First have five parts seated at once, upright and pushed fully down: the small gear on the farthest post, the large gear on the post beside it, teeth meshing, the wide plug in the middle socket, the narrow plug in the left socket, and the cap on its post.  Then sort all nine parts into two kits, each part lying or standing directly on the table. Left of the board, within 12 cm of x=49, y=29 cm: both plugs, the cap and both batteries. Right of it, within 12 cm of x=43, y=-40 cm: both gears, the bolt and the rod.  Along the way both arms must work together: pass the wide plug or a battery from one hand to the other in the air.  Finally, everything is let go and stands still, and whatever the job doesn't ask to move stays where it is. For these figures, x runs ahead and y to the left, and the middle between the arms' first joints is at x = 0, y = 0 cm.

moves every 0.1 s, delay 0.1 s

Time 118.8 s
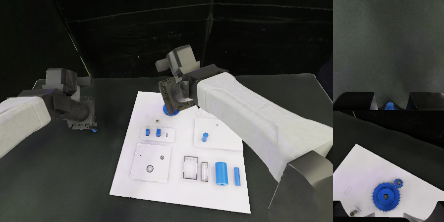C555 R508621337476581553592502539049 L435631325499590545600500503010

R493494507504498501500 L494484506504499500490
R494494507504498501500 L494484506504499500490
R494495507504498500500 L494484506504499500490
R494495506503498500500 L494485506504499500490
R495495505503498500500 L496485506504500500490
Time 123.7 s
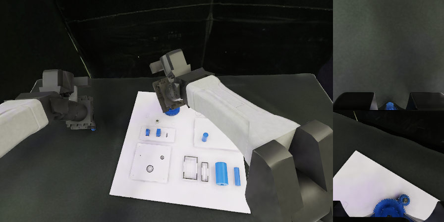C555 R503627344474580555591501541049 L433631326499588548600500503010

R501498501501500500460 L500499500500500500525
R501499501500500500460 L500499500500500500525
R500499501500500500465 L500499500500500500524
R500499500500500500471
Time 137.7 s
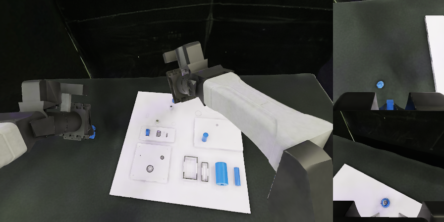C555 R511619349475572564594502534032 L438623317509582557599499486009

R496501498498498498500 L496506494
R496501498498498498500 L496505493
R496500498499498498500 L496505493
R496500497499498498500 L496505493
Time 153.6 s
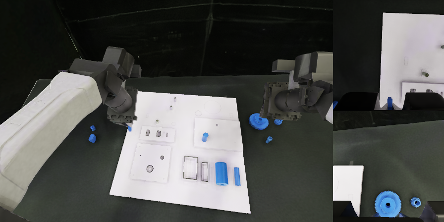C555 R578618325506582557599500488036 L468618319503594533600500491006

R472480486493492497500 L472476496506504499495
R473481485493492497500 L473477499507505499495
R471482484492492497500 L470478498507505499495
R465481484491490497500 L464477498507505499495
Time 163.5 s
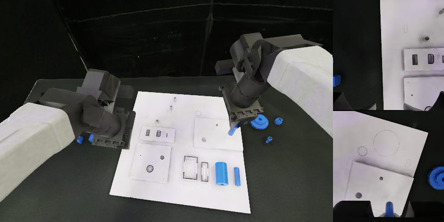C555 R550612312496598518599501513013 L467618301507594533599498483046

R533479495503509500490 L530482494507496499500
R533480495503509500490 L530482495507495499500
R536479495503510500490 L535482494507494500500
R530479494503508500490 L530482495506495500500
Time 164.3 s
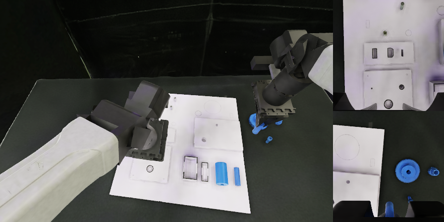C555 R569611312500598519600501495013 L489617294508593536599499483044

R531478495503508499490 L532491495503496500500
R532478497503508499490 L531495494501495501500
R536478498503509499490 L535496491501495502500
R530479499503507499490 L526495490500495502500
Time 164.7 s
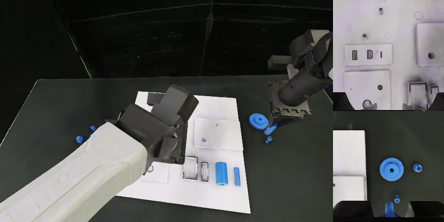C555 R577611312501598519599501486013 L502616292509592539599497483044

R528487498502507499490 L527494488500496502500
R524495497501506499490 L527494489500495502500
R524500498500506499490 L533494489501495502500
R520500499500505499490 L525495489501496503500
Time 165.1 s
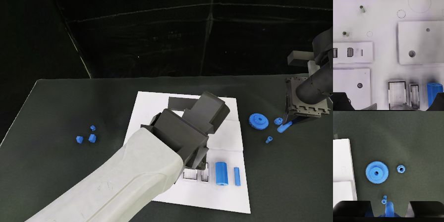C555 R585609312503598521598501479013 L513616289510591540599497484044

R519505500500504499490 L527496487500496503500
R517508501501504499490 L527496488500495503500
R515510502502503499490 L530496490500495503500
R514513502502503499490 L529496487500496503500
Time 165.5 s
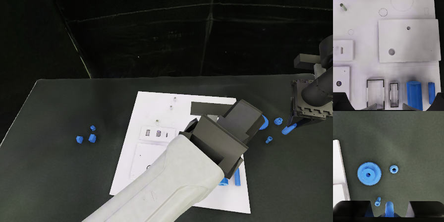C555 R589611311504598520597501475013 L525616286510591540599497484044

R512513502502502499490 L523497486500496503500
R511511503 L515497488500496503500
R509509504 L508500492500496504500
R508507504 L505502495500496504500
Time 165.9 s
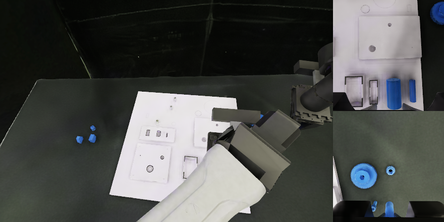C555 R591616311504598520596501473013 L536616282510591540599496484044

R508506503 L503503496500496503500
R508504502 L500502496500497503500
R507504501 L499501497501498503500
R507504501 L499502498501498502500
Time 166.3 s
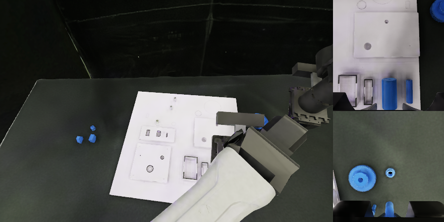C555 R591618311504598520596501473013 L538618281509591540599497486044

R507505500 L499503498501498502500
R507504500 L499506498501498502500
R507504501 L498508498501498502500
R507502501 L498508499501498502500
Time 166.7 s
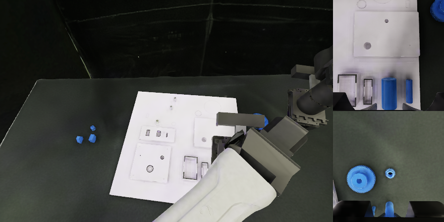C555 R591620311504598520596501473013 L537619281508591540599497486044

R507501501 L500504501
R507500500 L502500502503498500500
R507500500 L502500502503498500500
R506500499 L502500502
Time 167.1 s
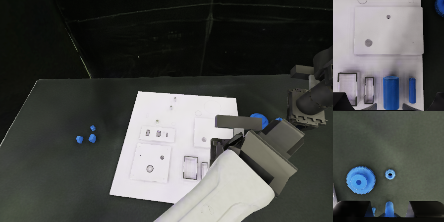C555 R592620312504598521596501473013 L537621280507592539599499486044

R506500499 L502500502
R506500499 L502500501
R504499500 L501500501
R502499500
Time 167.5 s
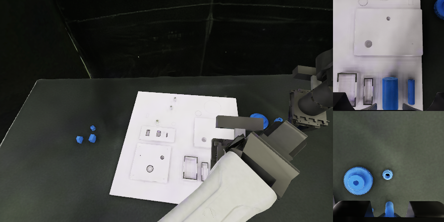C555 R593621311505598521596501472013 L537621280506591541599499487044

hold
hold
hold
hold
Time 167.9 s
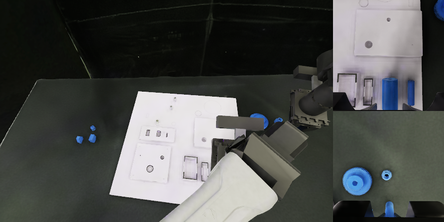C555 R593621311505598521596501473013 L537621281506591541599499488044

R499501500 L500506503499500500505
R499503500 L501511506499500501505
R499503501 L501514507
R499503501 L501513508
R499503502 L503506508
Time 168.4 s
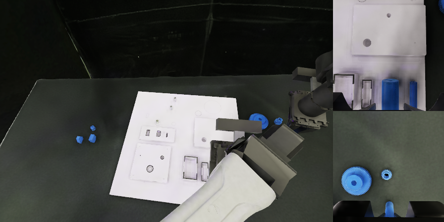C555 R593622311505598521596501473013 L537625281504592540599501488048

R499504501 L503502509
R499503501 L502502509
R500503501 L501505508
R500504502 L499508507
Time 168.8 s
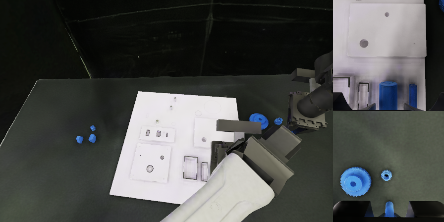C555 R593623311505598521596501473013 L539626282505591541599500488048

R500503501 L498508506
R499503501 L497506505
R499502501 L497504505
L497502505
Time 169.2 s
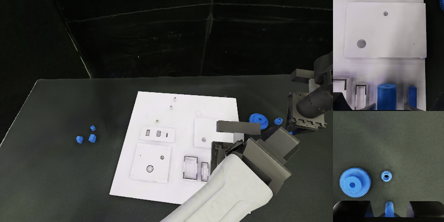C555 R593623311505598521596501473013 L539628282505591541599500488048

L497501505
L496501505
L497501504
L498500502
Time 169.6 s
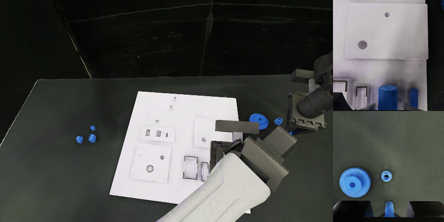C555 R593624311505598521596501473013 L538628283505591541599500489048

hold
L502500499
L502500498
L502500498
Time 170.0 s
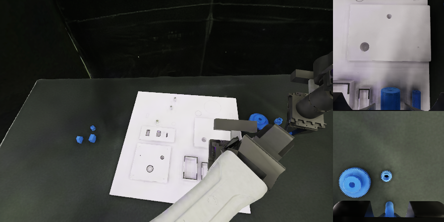C555 R593624311505598521596501473013 L538628284505591541599500488048

L502500498
L502500498
L502500498
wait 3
R500499501500501500521 L500499501500500499460
R500499501500501500521 L500500500500500499460
R500499501500501500519 L500500500500500500466
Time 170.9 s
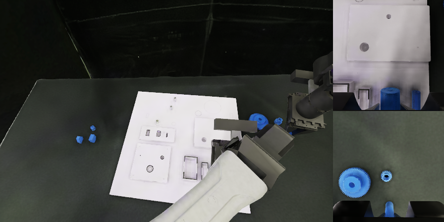C555 R593624311505598521596501473023 L538629284505591541599500488032

L500500499500500500472
L499499499500500500472
L499499500500500500472
hold
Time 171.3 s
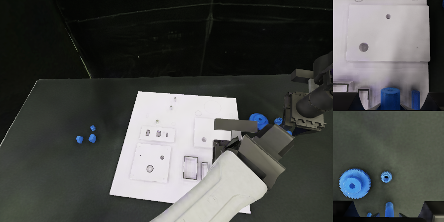C555 R593624312505598521596501472034 L538629284505591541599500488029

R500495499 L499487500
R500489498 L499474499
R499485498 L493461500
R498485494 L487450501
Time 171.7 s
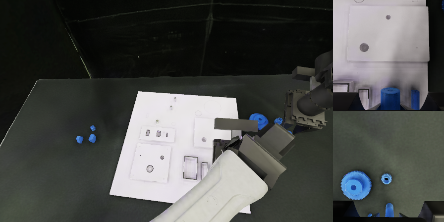C555 R594622313505597523596501472034 L538626284506591541599499488029

R498489492497500501500 L484458499
R498489490496500501500 L469462501
R498487490497500501500 L459462505
R498488491497500501500 L460463505
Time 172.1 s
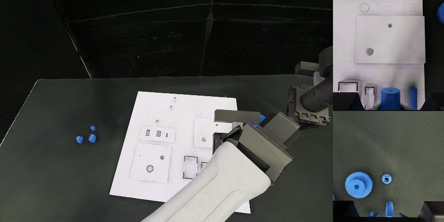C555 R594618314506597524596501472034 L535621285505591540599500487029

R498487491497500501500 L458466507
R497485490497500501500 L458473507
R497483491 L456479507502502499490
R497488490497500500500 L471479510504502497490
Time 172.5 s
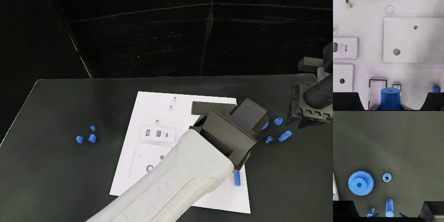C555 R594615314506597524596501472034 L521617286502593538599503489029

R495488489496499500500 L474478514506502496490
R493487488496499501500 L473477515506502495490
R492484488497499501500 L465478514506502495490
R492488489497499501500 L473477514506501495490
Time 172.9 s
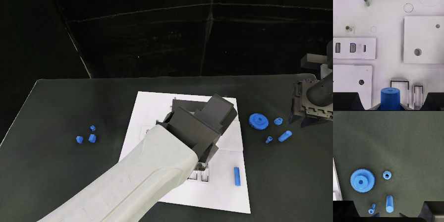C555 R594612313505597523596501472034 L510618289501593537599504488029

R488490487496499501500 L472476516506501496490
R485489486497498501500 L472477516506502496490
R483488486497498500500 L465480513505503496490
R486488487 L472480510505502497490
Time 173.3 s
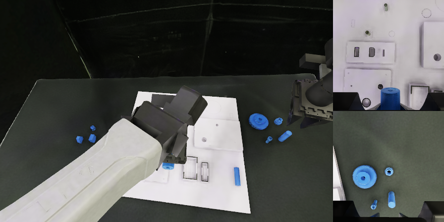C555 R591611312504598520596502472034 L499617292502593537599503489029

R484490483498498500500 L470479513506502497490
R482491480497498500500 L470479514507503497490
R478492476496498500500 L464481513506503497490
R482491481 L472480512506502497490
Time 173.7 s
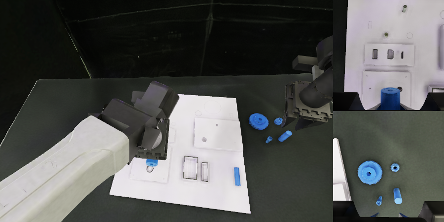C555 R587612310503598518596502474034 L488617295502593537599502489029

R481493478497499500500 L470480514506502497490
R480494476497499500500 L470481513506503497490
R477496473496498500500 L464482513505503498490
R482494480 L471481511505502498490
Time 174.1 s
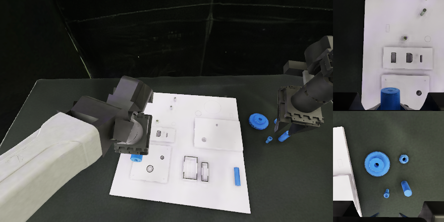C555 R581613306501599514597502475034 L477617298503593537599501489029

R481494482499498499500 L470481512506502498490
R481495480498499499500 L469481511506503498490
R477496477498498499500 L463482512506504499490
R483494483 L470481511506502499490
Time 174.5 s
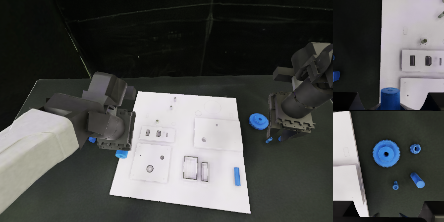C555 R575614302500599510597502477034 L466617301504593537599501489029

R483495483499499499500 L469482511506502499490
R483496483499499499500 L468482511505503499490
R479498479498499499500 L463482512505504499490
R483496482 L470482511505503499490
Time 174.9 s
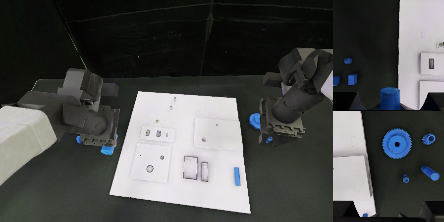C555 R569615299499600507598502479034 L455617304504593537599500489029

R484495483500499499500 L469482513505502500490
R485495483500499499500 L468482515505503500490
R482497481499498499500 L463483517505503500490
R485496485 L470485515505502500490
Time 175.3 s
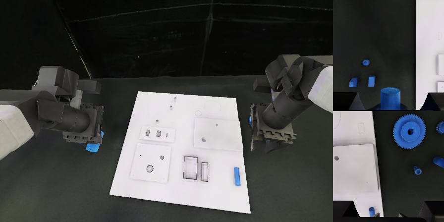C555 R563616295499600504598502481034 L445616307505592539599500489029

R487496486 L468491512502502500490
R488496486501499499500 L467494512501503500490
R487497484500499500500 L462493515501503500490
R490496488 L469492510
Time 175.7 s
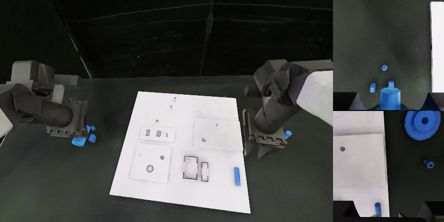C555 R558617292499600501598502482034 L434615311505591541599499489029

R490496489 L468492507
R491495489 L468493506499503500490
R489496488501499500500 L463494507499504500490
R491495490 L470495503
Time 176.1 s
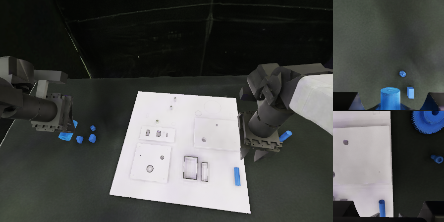C555 R555618290499600499598501483034 L423615315505590543599500488029

R491496490 L468498501
R492497489501499500500 L470500503498503500490
R492497489 L471501505498503500490
R492498491 L474507503
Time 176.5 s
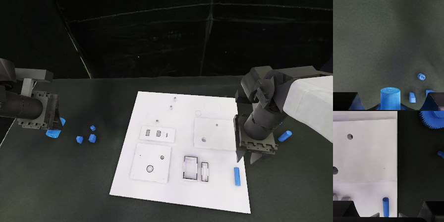C555 R552618288499600498599501483034 L412616318505590543599501488029

R493499491502499501500 L480511499
R494498492 L487511499
R495498494 L493510501
R496498495 L495508502
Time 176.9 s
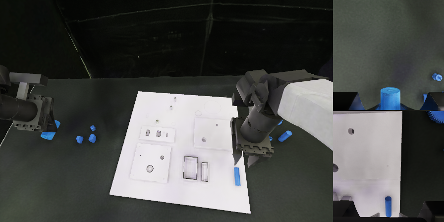C555 R551620287499600497599501484034 L405621318505591541599500487029

R497498495 L495507503
R497497495 L495506503
R498497495 L495508502
R498497495 L495510501
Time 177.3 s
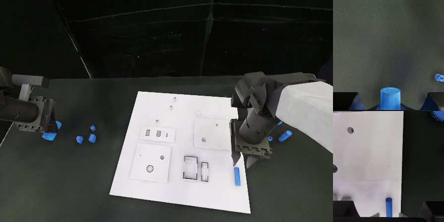C555 R550621287499600497599501483034 L405623319506591541599500486029

R498497495 L495510501
R498498495502499500500 L495509501
R498498496 L495508502
R498498495 L496505502
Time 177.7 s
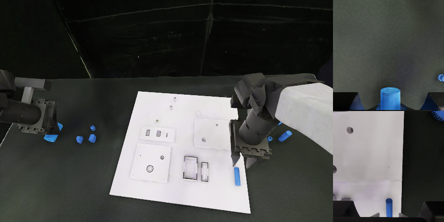C555 R550622287499600497599501483034 L405626319506591541599500486029

R498497495 L496503502
R498497495 L496502501
R498497495 L496502501
R498497495 L497502500
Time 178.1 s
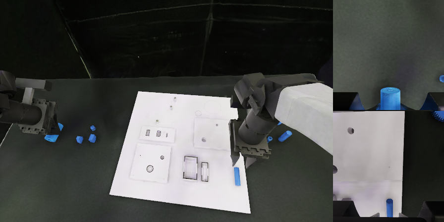C555 R550622287499600497599501483033 L405626319506591541599500486029

R499497496 L497502500
R499496498 L497502500
R500497500 L498501500
hold
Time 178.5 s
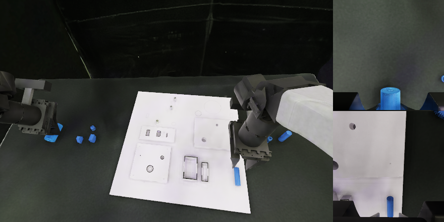C555 R549621286499600498599501484033 L404627319506591541599500486029

hold
hold
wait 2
R501507500 L500502501
R501513500 L501504501
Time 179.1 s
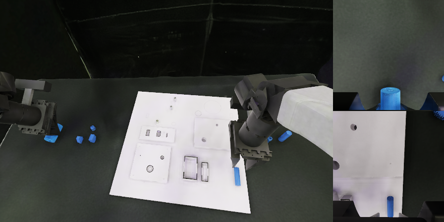C555 R549621286499600499599501484033 L404627319506591541599500486029

R501515500 L501505501
R501515501 L501507500
R501514503 L501508500
R501513503 L501507499
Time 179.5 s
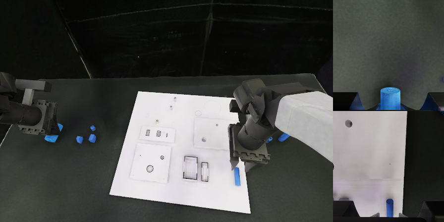C555 R550624285499600499599501484033 L404628319506591542599500486029

R501512503 L501507500
R502513502 L501507499
R502515501 L501506500
R502516500 L502505499
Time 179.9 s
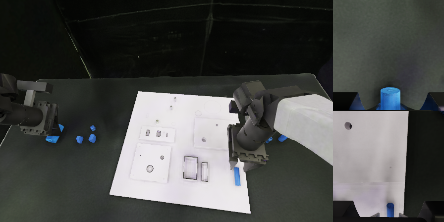C555 R549626286498600501599502484033 L404629319506591542599500486029

R502514500 L502504499
R502512500 L502503499
R502510499 L501502499
R502510499497499500500
